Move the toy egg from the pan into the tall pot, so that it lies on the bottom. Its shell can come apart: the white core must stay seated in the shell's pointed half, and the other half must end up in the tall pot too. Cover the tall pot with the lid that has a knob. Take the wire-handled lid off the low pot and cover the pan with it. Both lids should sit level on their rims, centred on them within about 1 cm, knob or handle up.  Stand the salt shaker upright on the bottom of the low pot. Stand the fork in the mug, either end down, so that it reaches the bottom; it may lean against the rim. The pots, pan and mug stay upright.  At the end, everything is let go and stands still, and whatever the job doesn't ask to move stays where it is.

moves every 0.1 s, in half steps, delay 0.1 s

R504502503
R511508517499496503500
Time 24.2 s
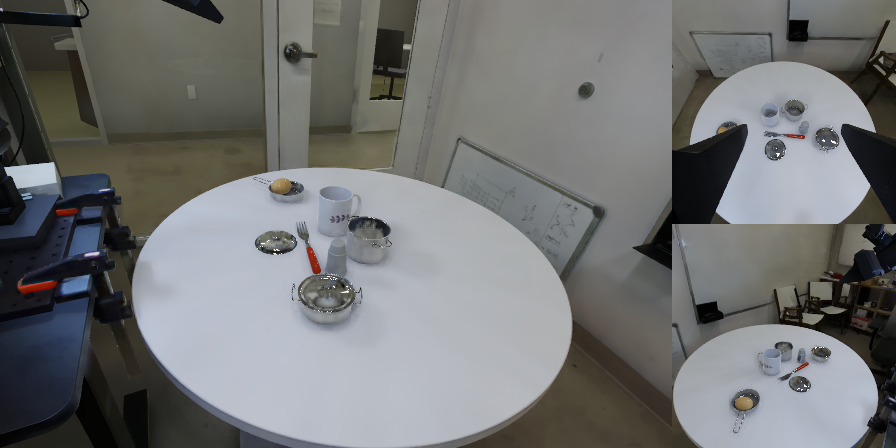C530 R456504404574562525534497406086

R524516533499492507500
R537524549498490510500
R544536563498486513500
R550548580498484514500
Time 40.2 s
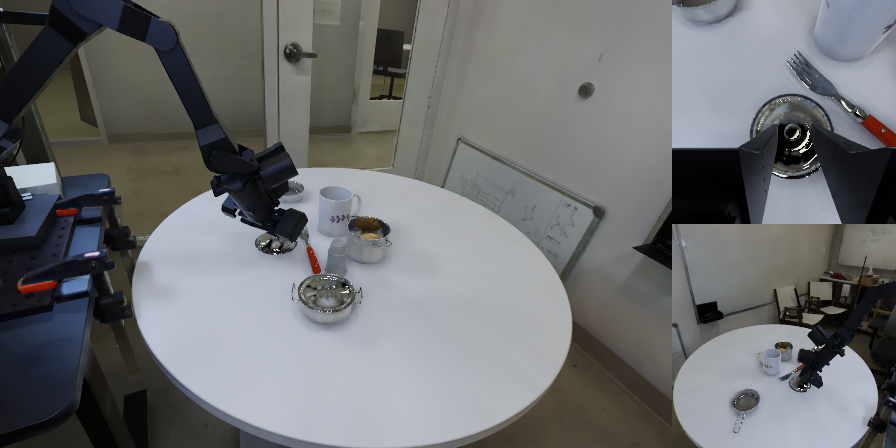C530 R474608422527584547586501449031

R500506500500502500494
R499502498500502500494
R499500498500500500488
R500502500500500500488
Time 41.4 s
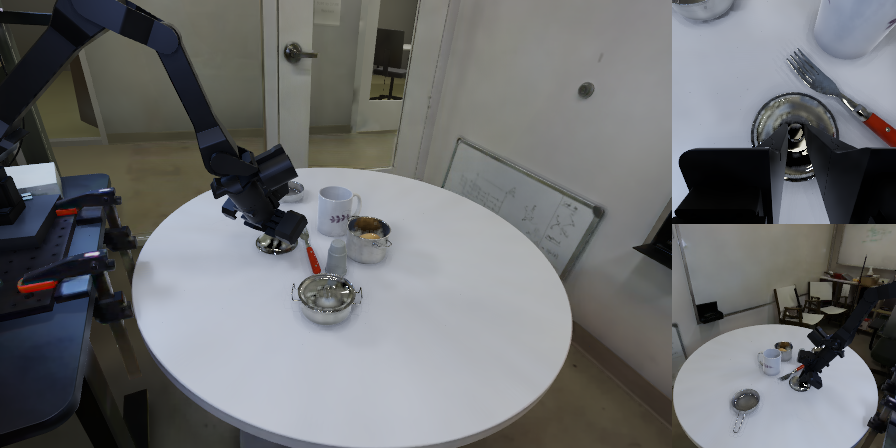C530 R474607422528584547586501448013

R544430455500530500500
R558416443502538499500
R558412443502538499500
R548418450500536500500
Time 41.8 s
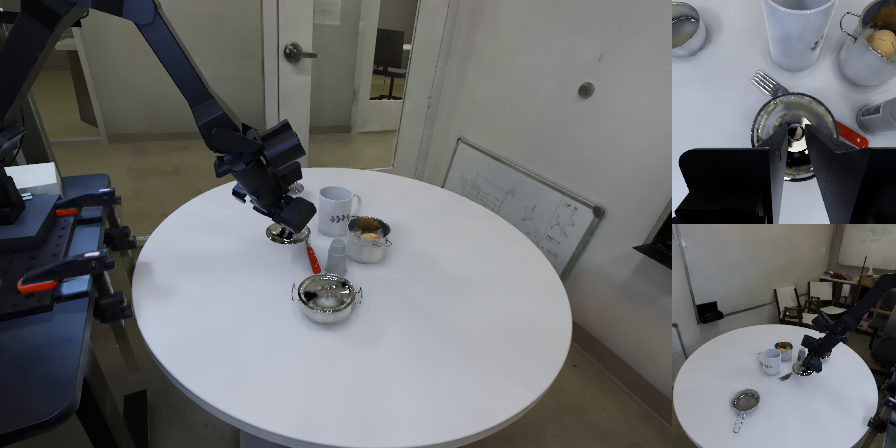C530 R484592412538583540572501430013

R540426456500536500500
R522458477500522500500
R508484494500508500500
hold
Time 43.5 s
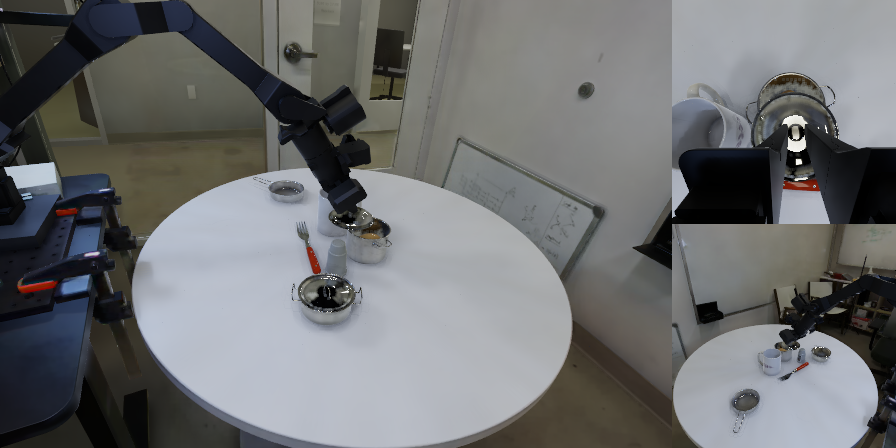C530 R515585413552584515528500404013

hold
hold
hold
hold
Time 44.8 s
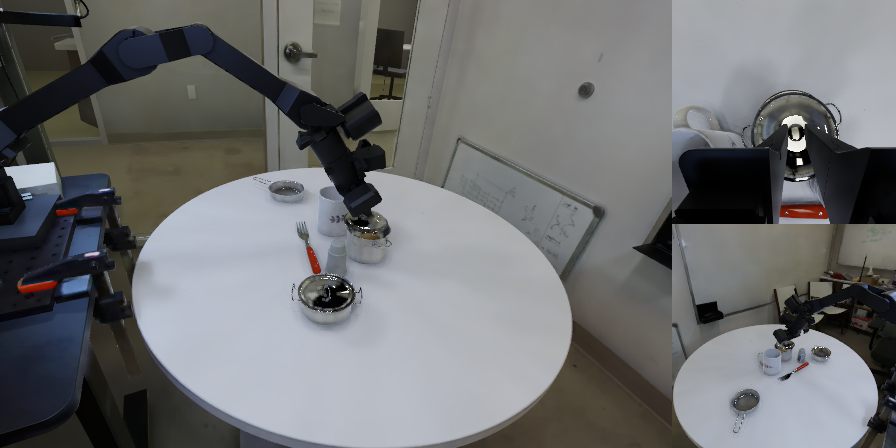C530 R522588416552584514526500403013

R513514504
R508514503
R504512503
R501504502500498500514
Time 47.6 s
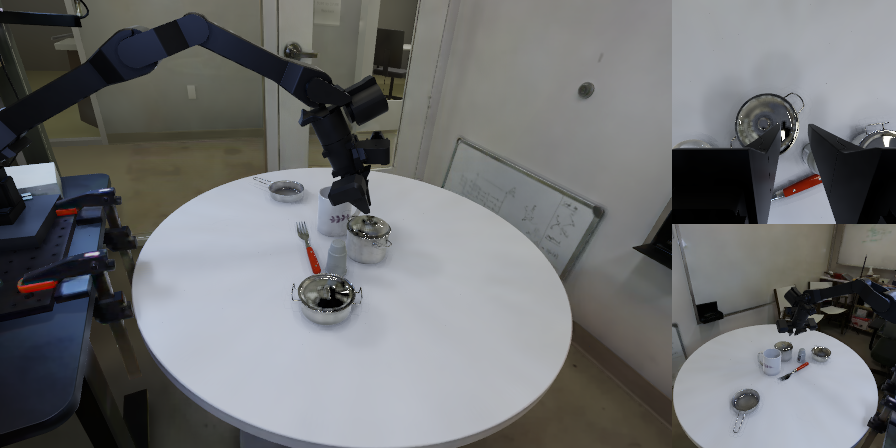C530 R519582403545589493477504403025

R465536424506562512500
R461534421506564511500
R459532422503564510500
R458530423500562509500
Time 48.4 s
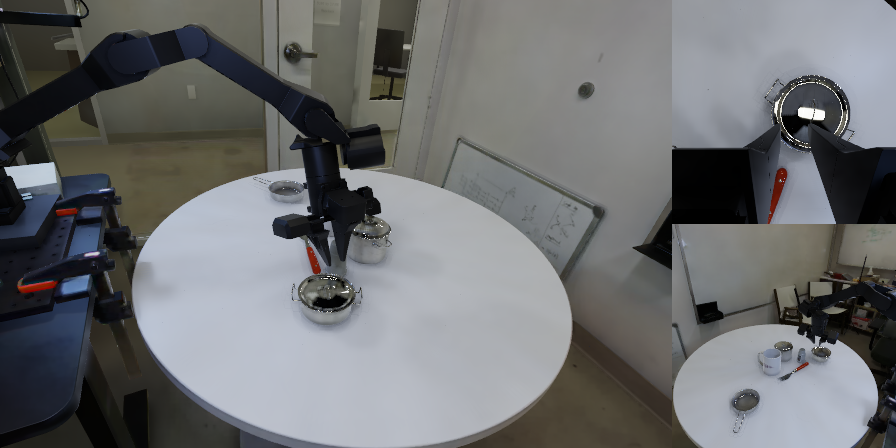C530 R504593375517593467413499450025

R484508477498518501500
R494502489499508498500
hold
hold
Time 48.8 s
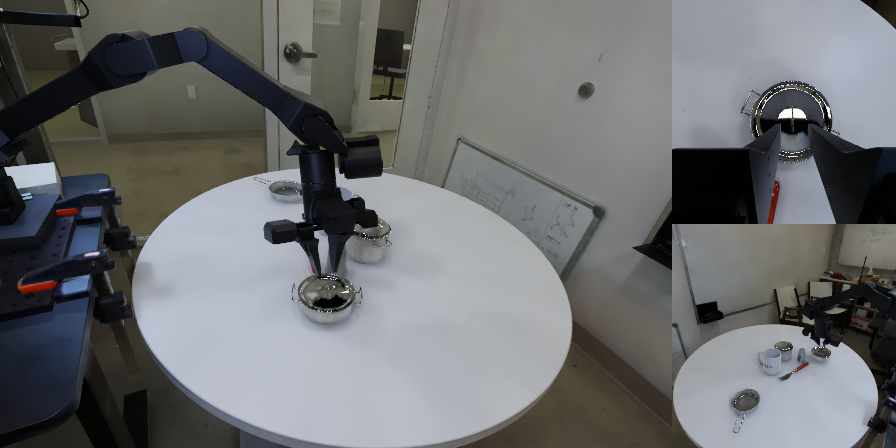C530 R502594373514593465410498458025

hold
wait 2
R501506497
R503516492
R503520489
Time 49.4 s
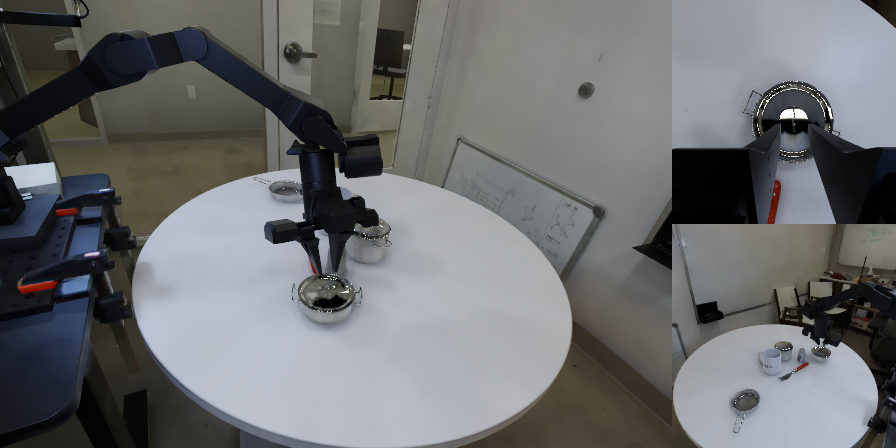C530 R502595372515592465409498458025

R501524488
R502522495
R500522496
R500518500
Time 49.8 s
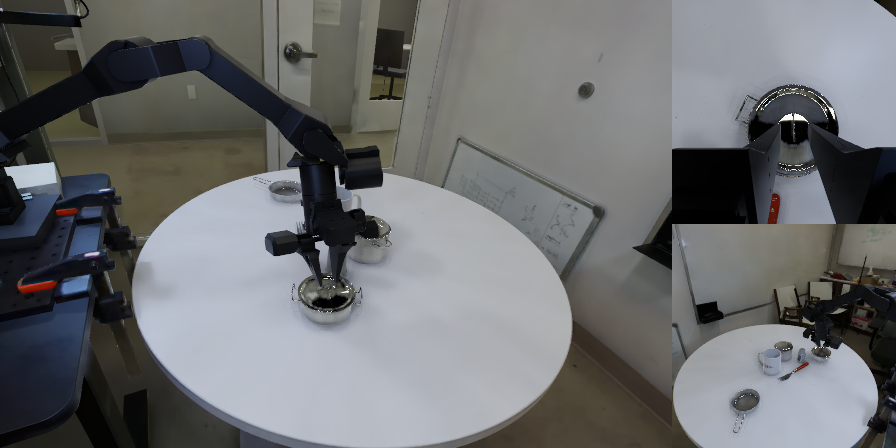C530 R502599370515592465409498458025

R499512498
R502506499500500500492
R500502500500500500492
R500502500501500502488
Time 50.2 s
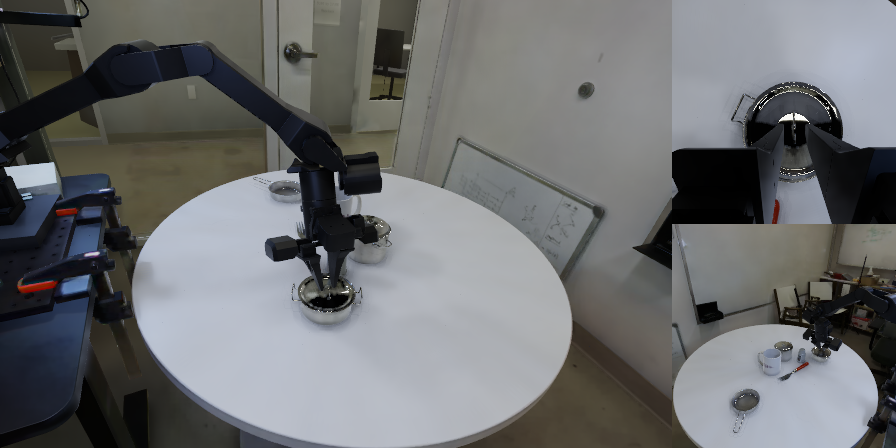C530 R502601370515592465409498458014

R500500500501500502491
R501500502500500500493
hold
hold
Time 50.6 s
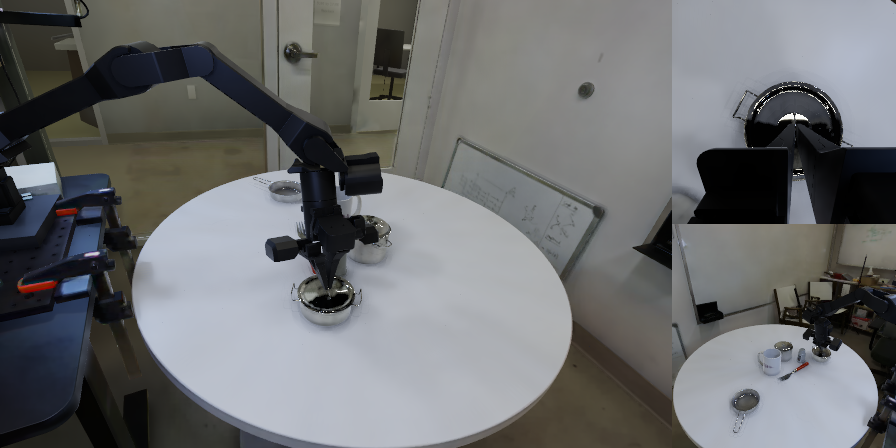C530 R502601370514593465409498458001

hold
R500484500
R500470500
R490446528500484500500
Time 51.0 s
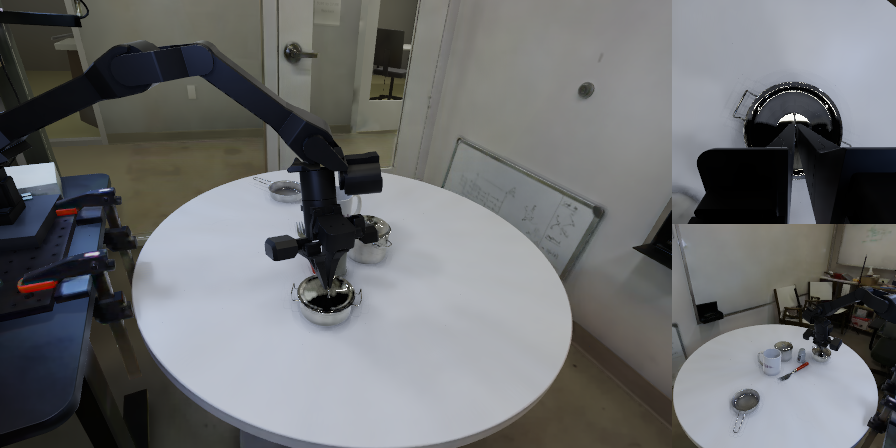C530 R502599370514593465409498458001

R480428558500470500500
R474416576500462500500
R473416579500462500500
R473414577498462501500
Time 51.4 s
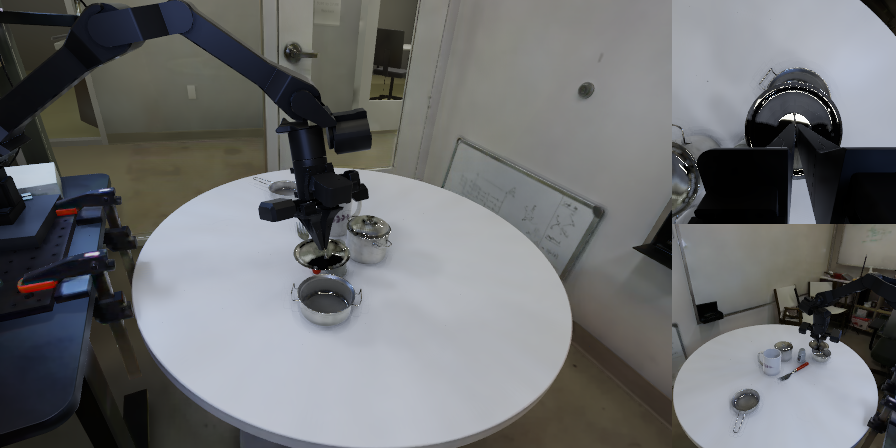C530 R498583383522593470421499439001

R473414577498464501500
R471416578500464500500
R471414578500464500500
R473416577500462500500
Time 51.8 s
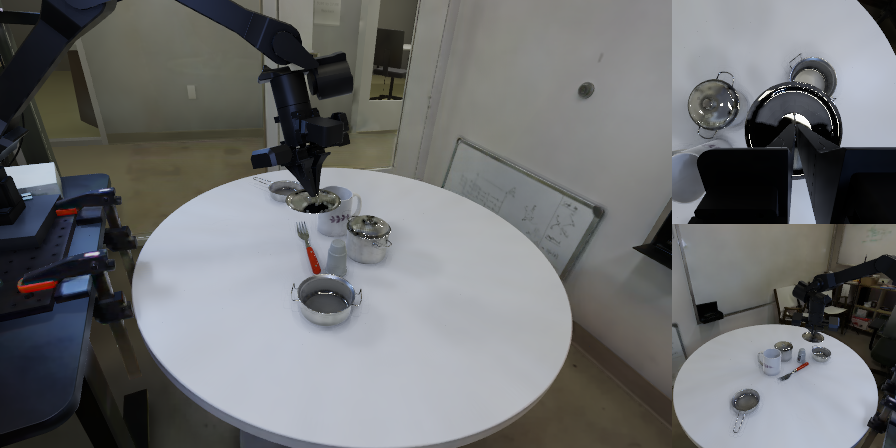C530 R493565399529593476439498420001

R473414579500462500500
R481446550500464500500
R491476522500464500500
R499496503500478500500
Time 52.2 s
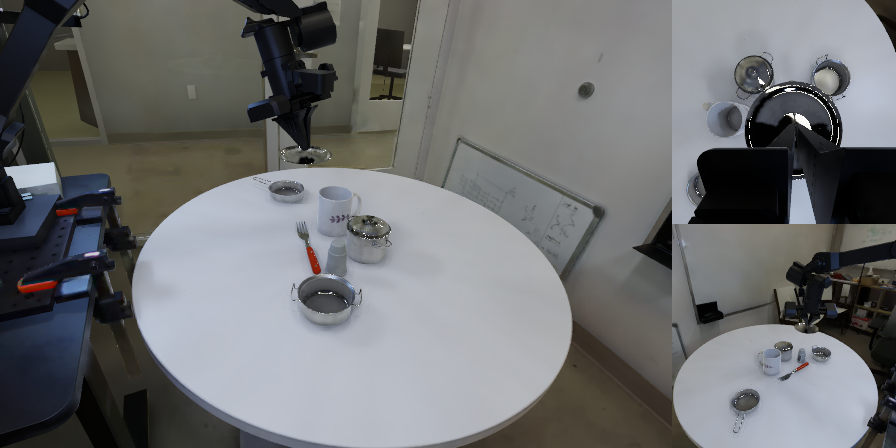C530 R489554410534593485462499408001

R499500503500492500500
hold
hold
hold
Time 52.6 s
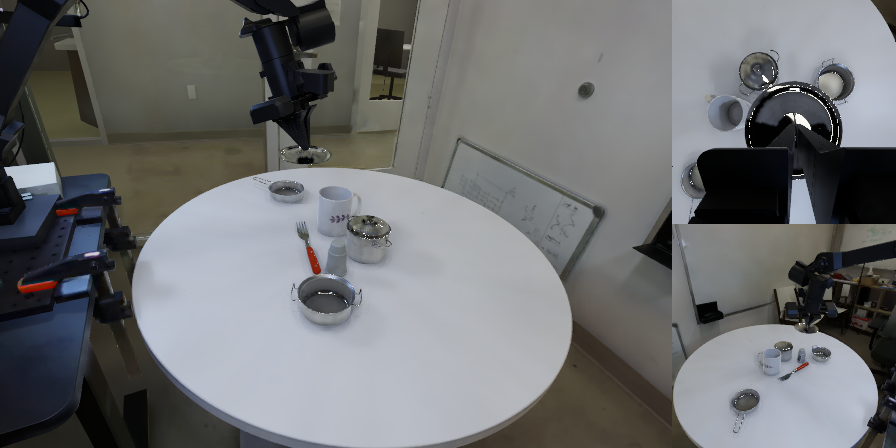C530 R489553410534593486466499406001

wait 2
R503516532500488500500
R499566615500462500500
R478624714500428500500
R436670776498404501500
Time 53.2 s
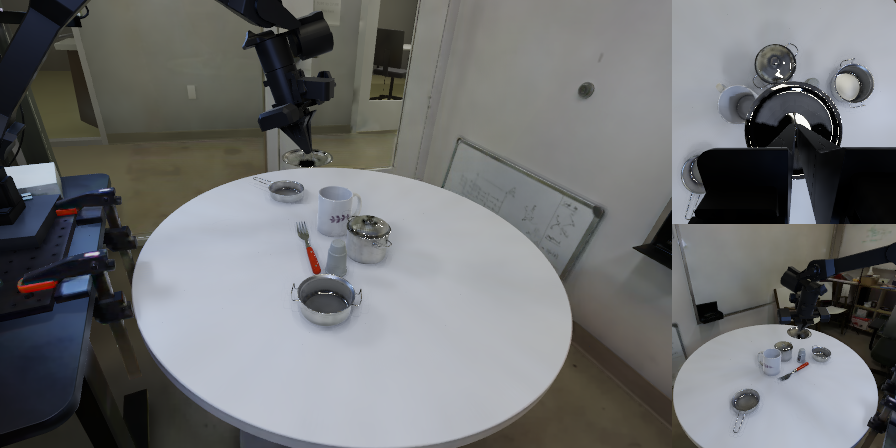C530 R488566431537593495489499401001

R448610673499438503500
R426604658500442500500
R407612663501436497500
R402604645501442497500
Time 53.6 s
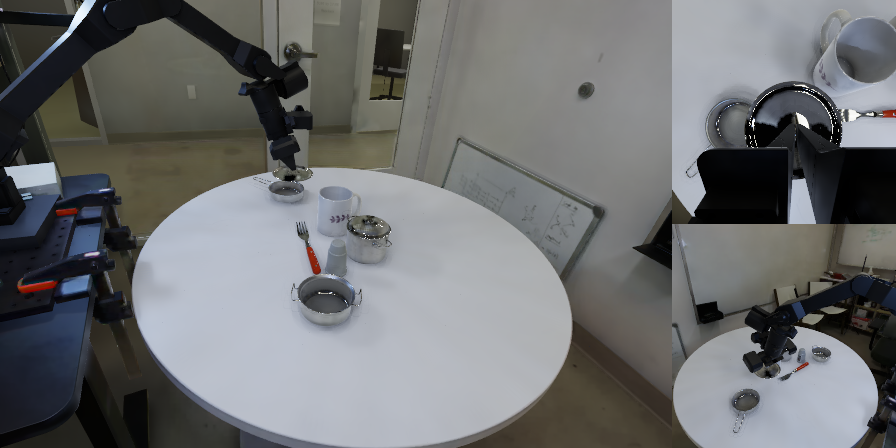C530 R473591469536593513538498407001

R447548563501474502500
R503504505
R510496497
hold
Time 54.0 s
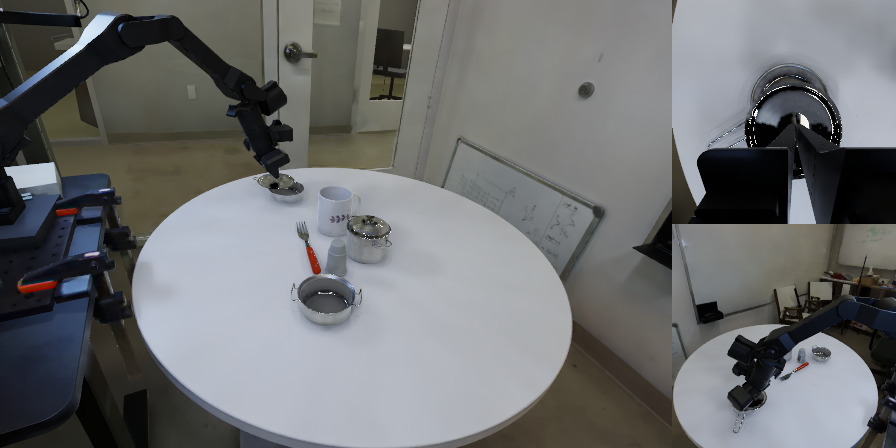C530 R466598476532593517548499412001

hold
hold
hold
R507504505
R516504510
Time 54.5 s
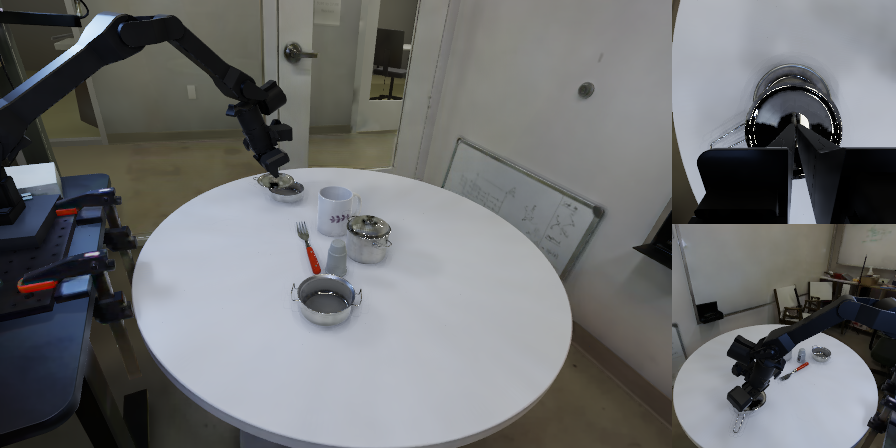C530 R466598477533593517548499412001

R521508510
R518510509
R516510510
R518512509
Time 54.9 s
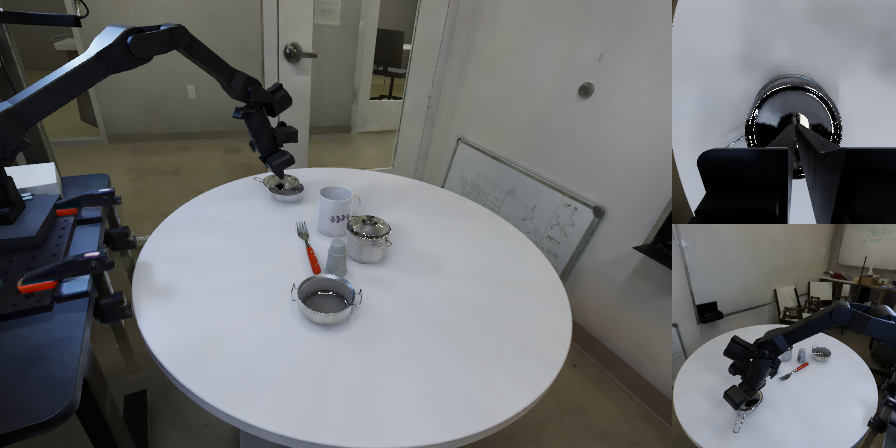C530 R470600479532593517548499412001

R515516508
R513520507
R508516503
R501510502
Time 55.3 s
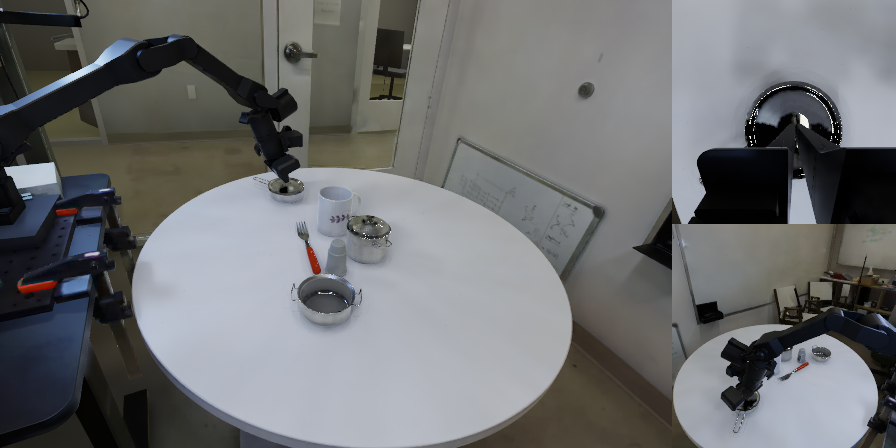C530 R472603480532593517548499412001

R500504500500498500513
R500502500500498500513
R500502500500500500511
hold
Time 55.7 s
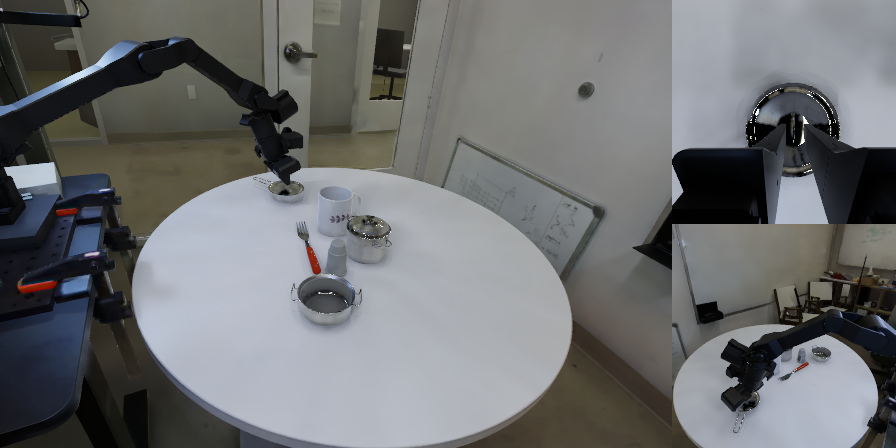C530 R472603480533593517548499413013

hold
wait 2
R500488500
R500476500
R493450470498514505540
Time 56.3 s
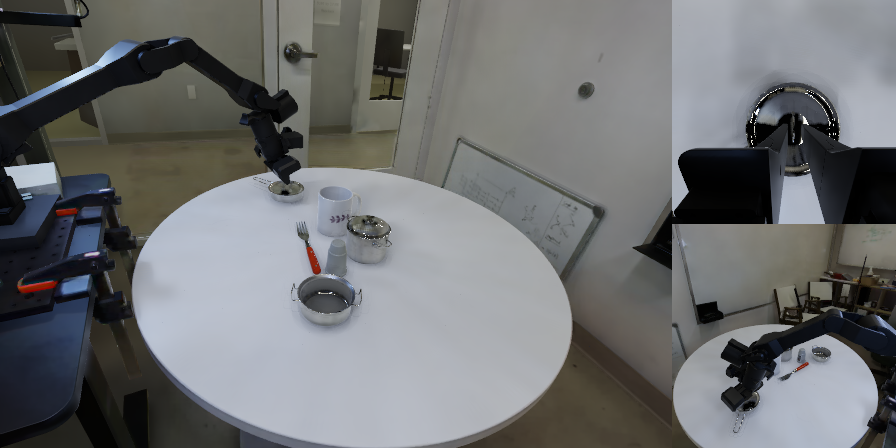C530 R472602480532593517548499413013

R487428439496528509540
R484418421495534512535
R483416419497534511513
R482416417497532511500
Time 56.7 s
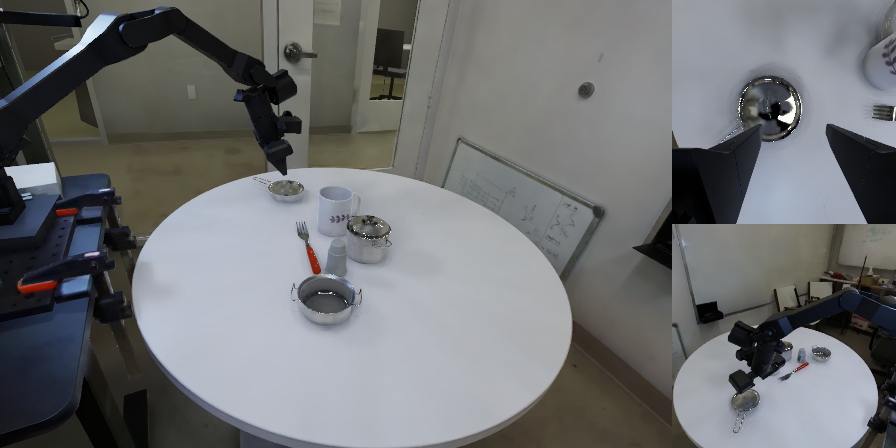C530 R469586467528596508530499405063

R482414417497528508500
R486436438498514505500
R490456458
R495480482
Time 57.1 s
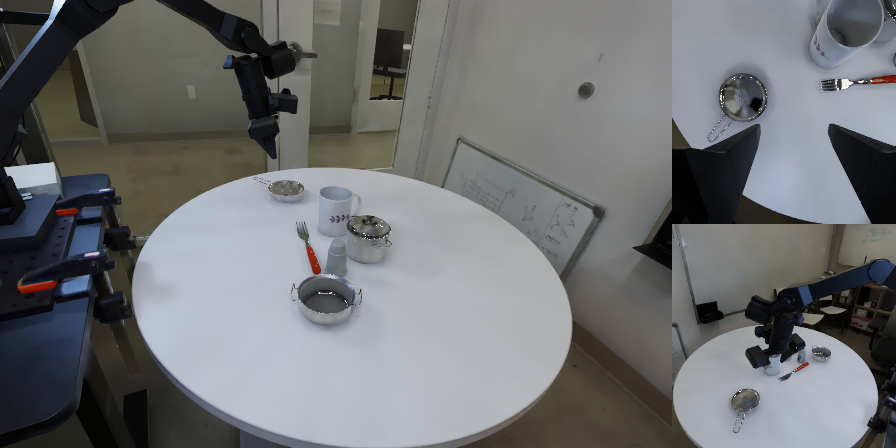C530 R467572454526597503517499401063

R497494495
hold
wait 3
R514506488
R554518456
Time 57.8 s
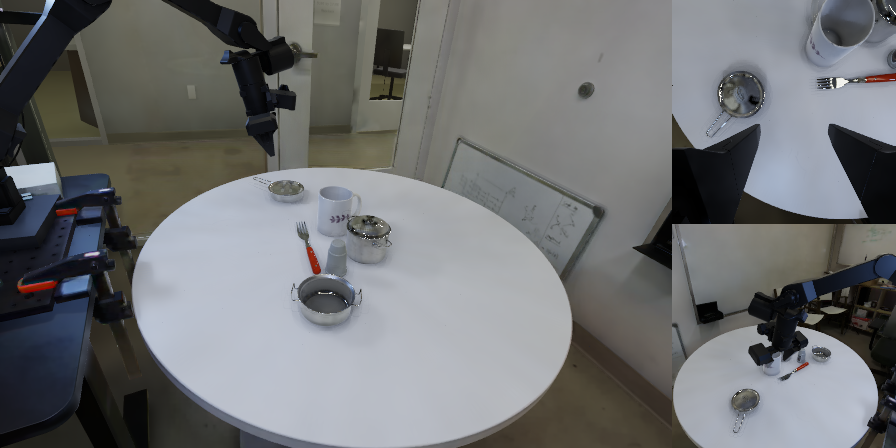C530 R467571453525597504518499402063

R596536412
R628550368
R637560334
R625562316
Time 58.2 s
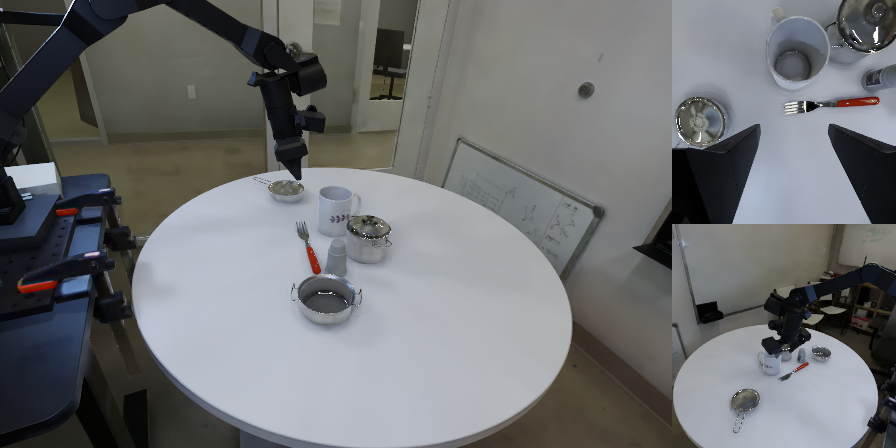C530 R490581429525597504517499402063

R601556317
R572546348
R540530403499500498500
R514514461
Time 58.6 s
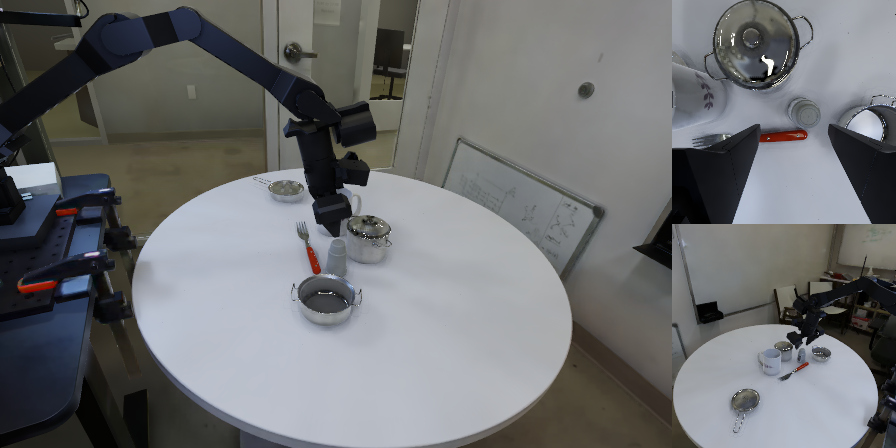C530 R505591398525597504517500401063

R503502496
hold
hold
hold
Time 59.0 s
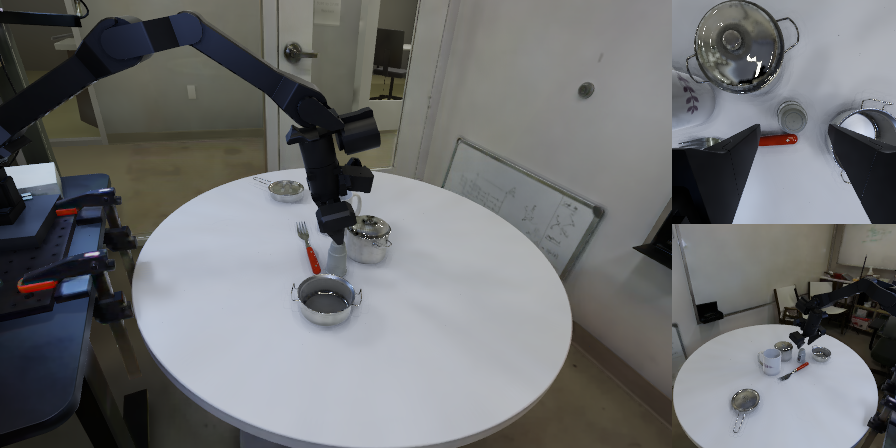C530 R506591398525597504518500402063

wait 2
R502508499
R504516503
R505520502
R504520500
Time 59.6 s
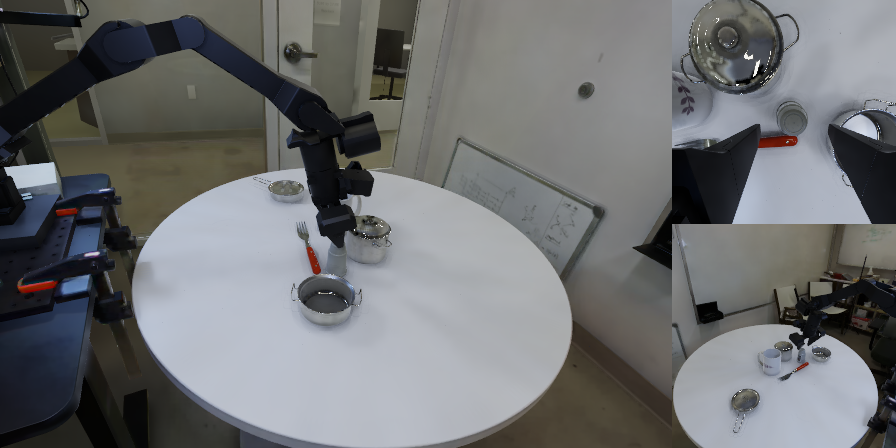C530 R506594398525597504518500402063

R504518500
R504520503
R504520500
R504520500
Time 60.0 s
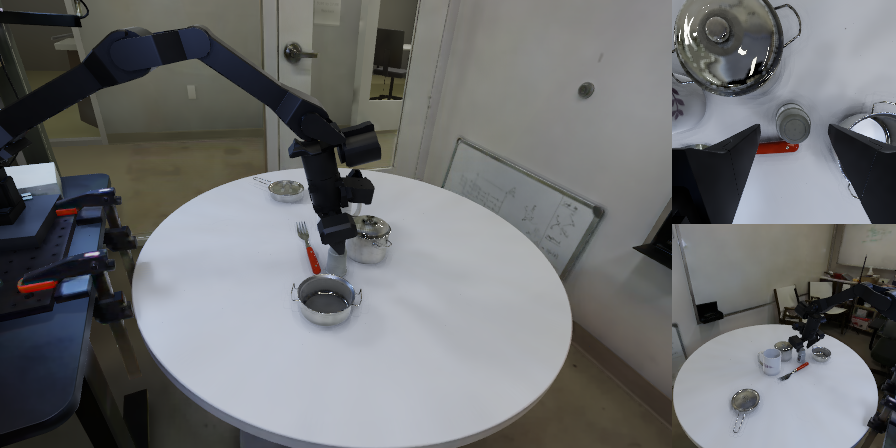C530 R507598398525597504518500402063

R504520500
R502520499
R502520499
R501520502
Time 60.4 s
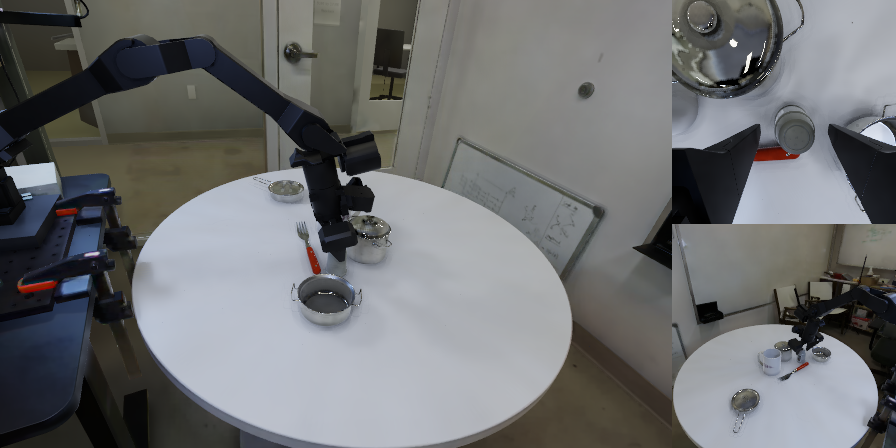C530 R507602398525597504518500402063

R501516502
R500512500
R502506499500500500495
R500502500500500500495
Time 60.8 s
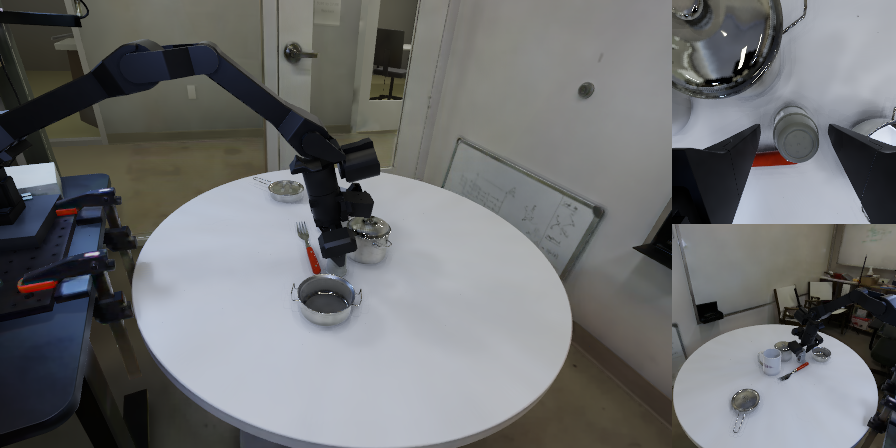C530 R507604398525597504518500402057

R500500500500500500492
R500500500500500500495
R500500500500500500492
R502498499500500500492
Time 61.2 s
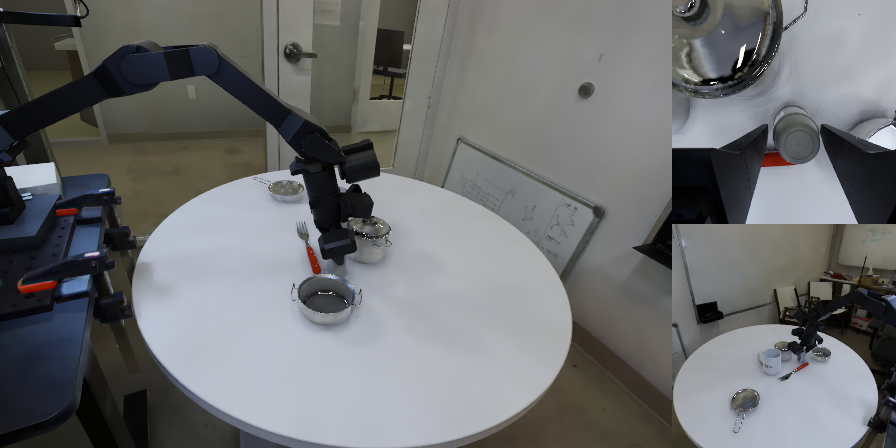C530 R507604398525597504518500402046

R500500500500500500492
R500500500500500500492
R499500498500500500495
R500500500500500500492
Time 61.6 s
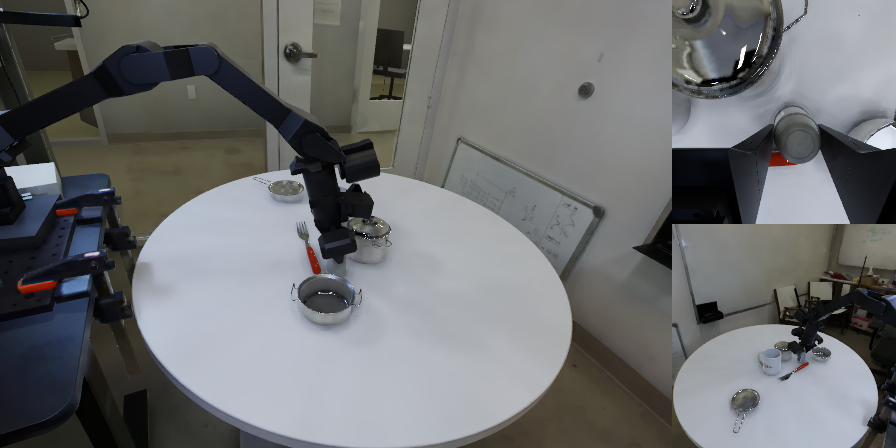C530 R507604398525597504518500402037

R498500501500500500495
R501500502500500500495
R500490500500500500506
R502480499
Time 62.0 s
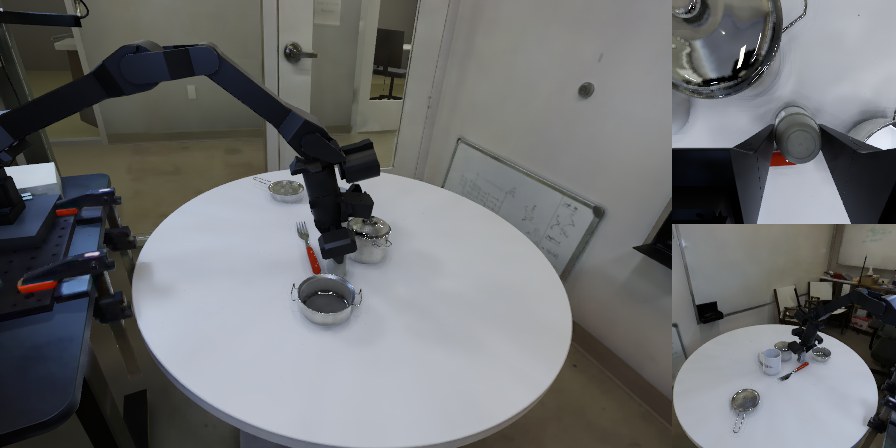C530 R507604398525597504517500402036

R476454479500514500500
R455430460500530500500
R449430454500532500500
R456438458500524500500
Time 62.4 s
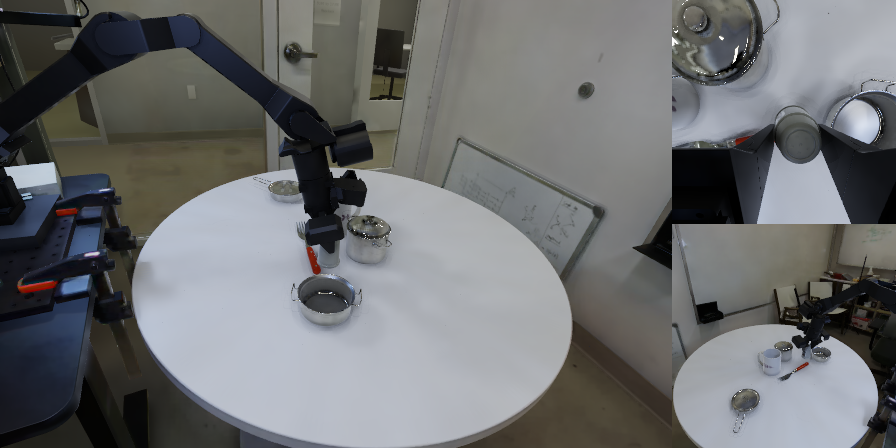C530 R501592392526597500502500400036

R473468478500512500500
R492490493
R500500500
hold
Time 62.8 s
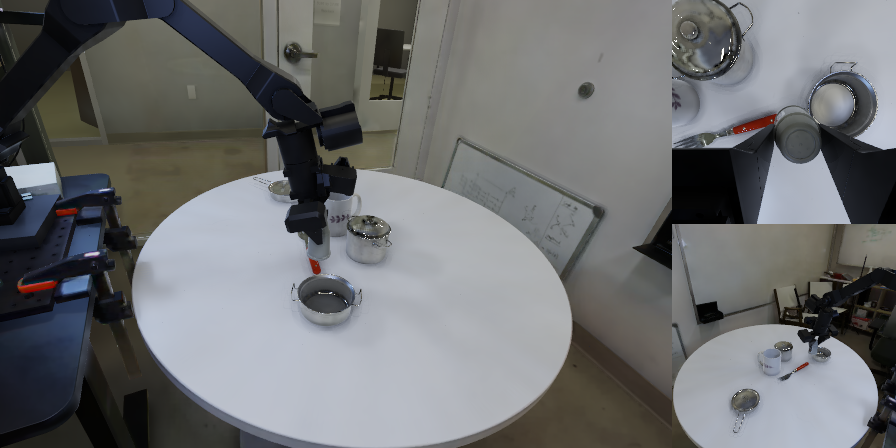C530 R498588390526597499498500400036

hold
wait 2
R508504460
R518508387
R519510364
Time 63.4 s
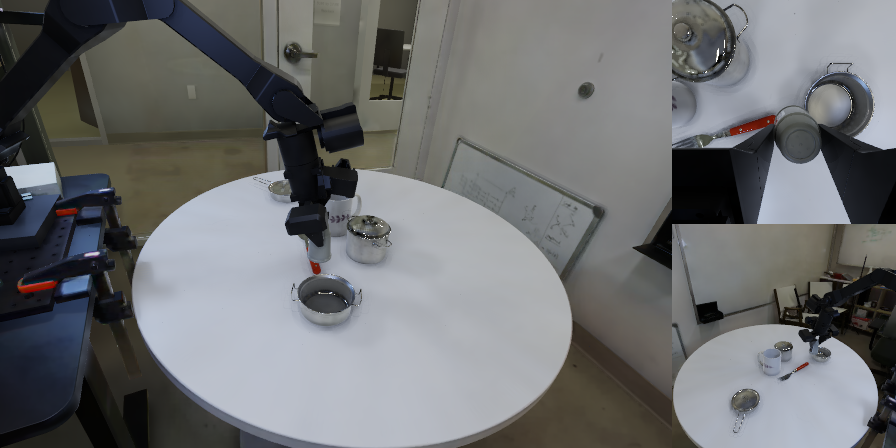C530 R500588381526597499497500400036

R509506421
R502502486
R500500509
hold
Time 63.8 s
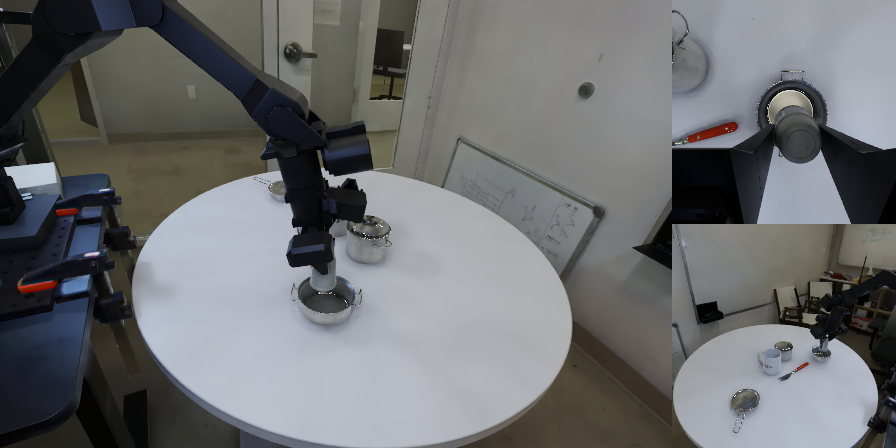C530 R501589371526597499498500400036

hold
hold
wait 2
R506506499
R511514499
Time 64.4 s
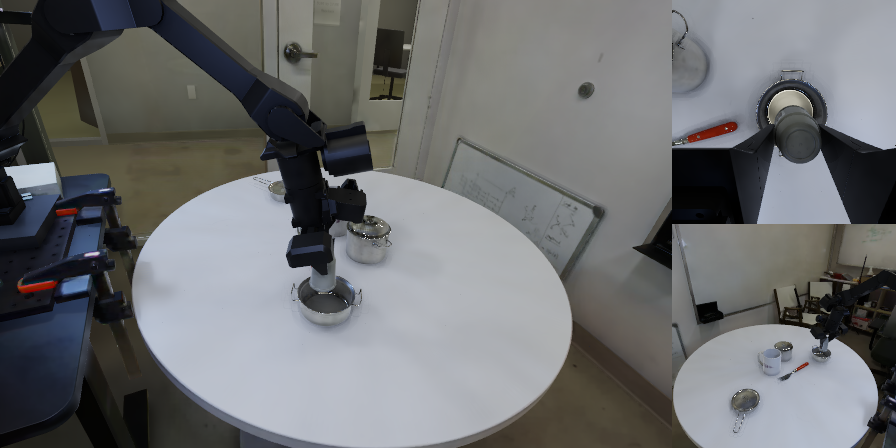C530 R501589371526597499497500400036

R511518499
R504522500
R504522498
R504522498
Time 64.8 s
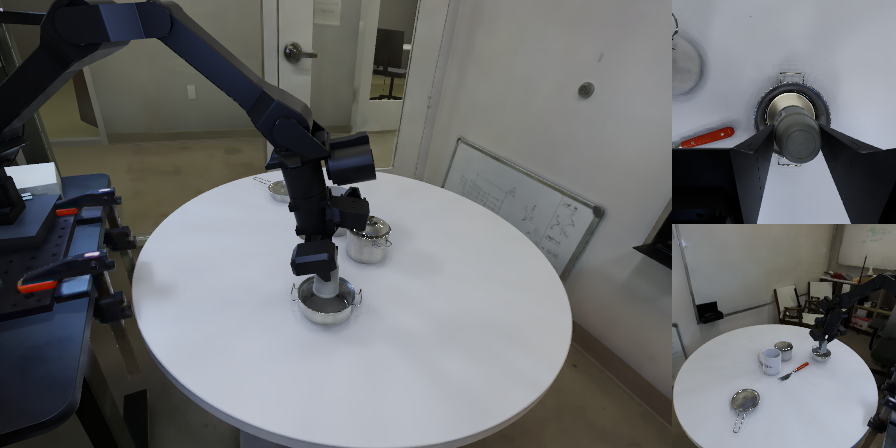C530 R502594371526597499497500400036

R503524501
R503522501
R503520501
R502522499
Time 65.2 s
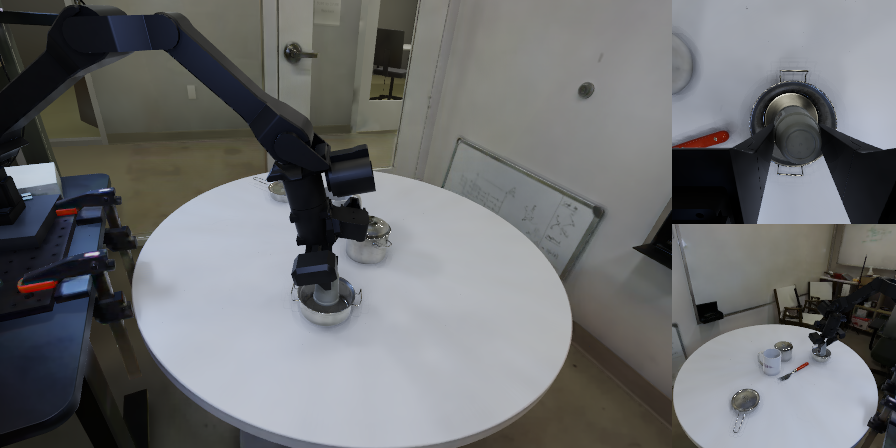C530 R502598371526597499497500400036

R501524502
R500524500
R500518500
R500512500
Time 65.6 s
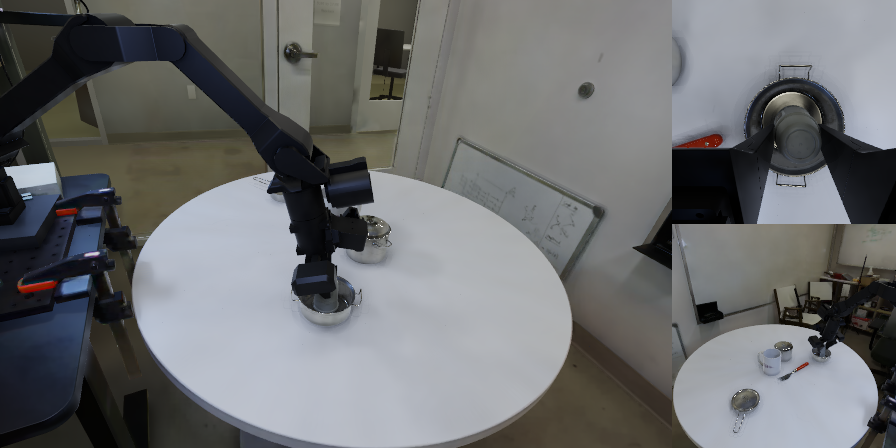C530 R502603371526597499497500400036

R500504500500500500517
R499502498498500501517
R500500500500500500510
hold
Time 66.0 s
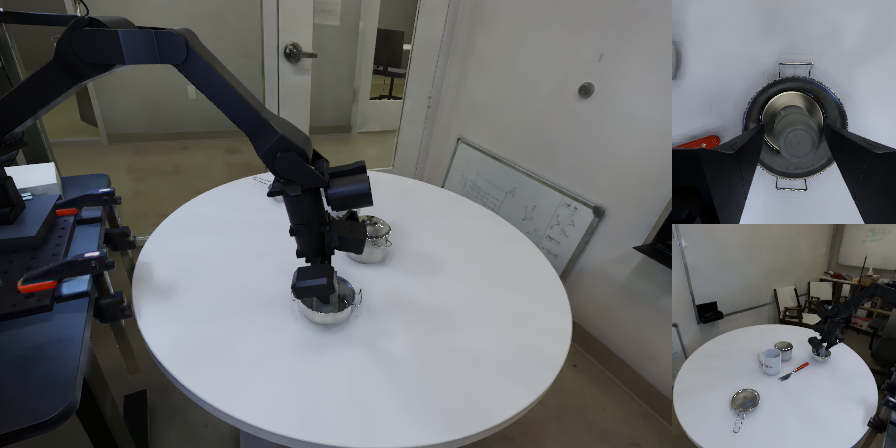C530 R502603371526597499497500400052

hold
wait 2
R500484500
R500470500
R500444500
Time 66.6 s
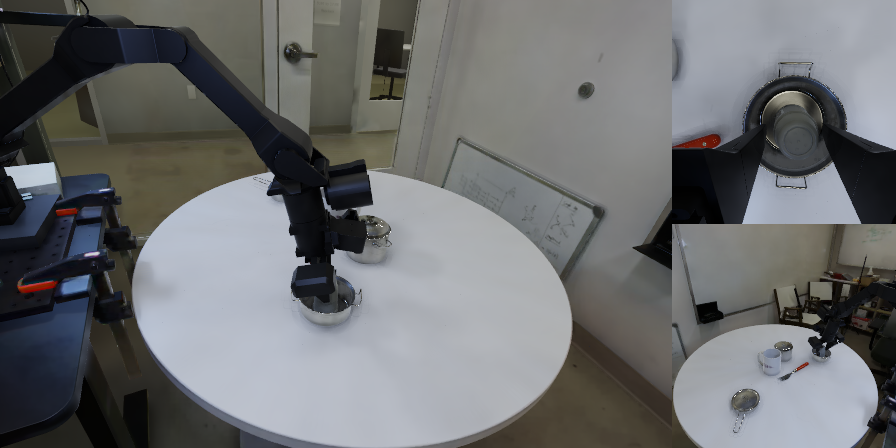C530 R502601371525597499497500400052

R501426502
R492416533505514504495
R482414566510528506495
R486444555513534507492
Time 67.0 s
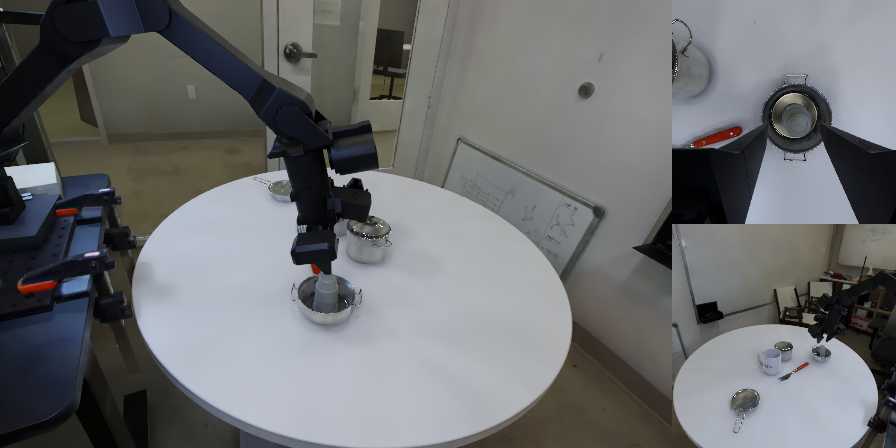C530 R501585377523597500488503401045

R494476523514534509492
R498494501507520505494
R498500501502506504500
hold
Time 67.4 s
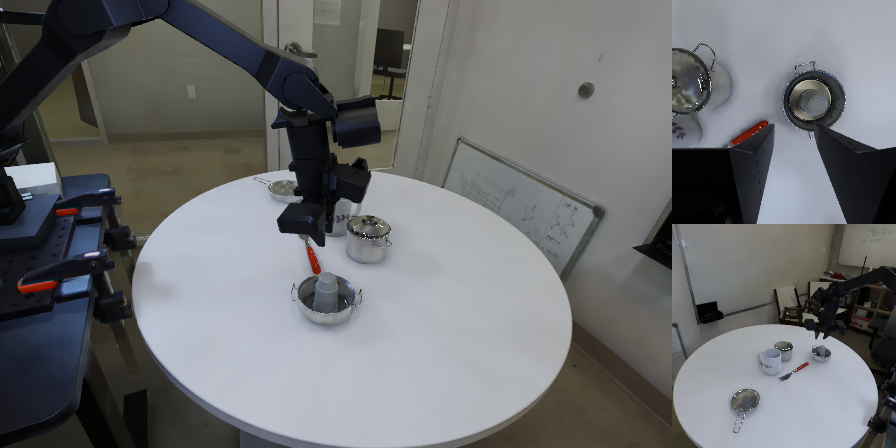C530 R500582380519598501473506404037

hold
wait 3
R501500502502502499500
R500504509504506500500
R499512516507514501500
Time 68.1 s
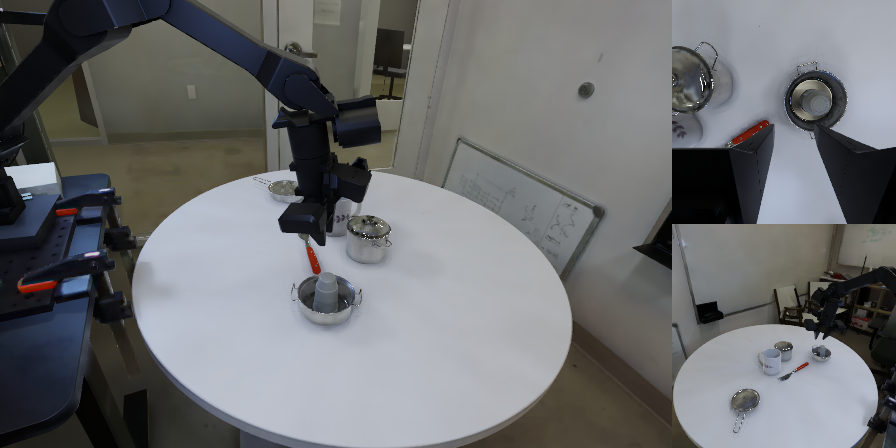C530 R500582380519598502472507404037

R498520522511524503500
R496526527514530506500
R494530532517536507500
R495534539517540507500
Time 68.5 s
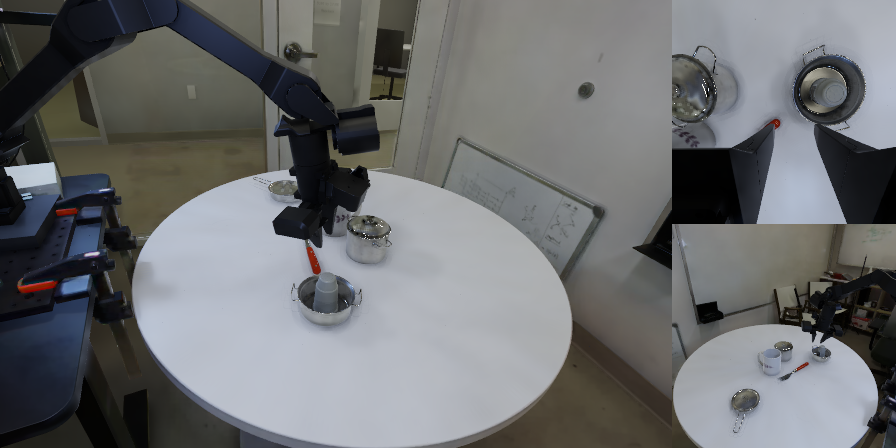C530 R499587386517598506453514413037

R494536541518542509500
R493538542519544510500
R488540542518546513500
R487538540518546513500
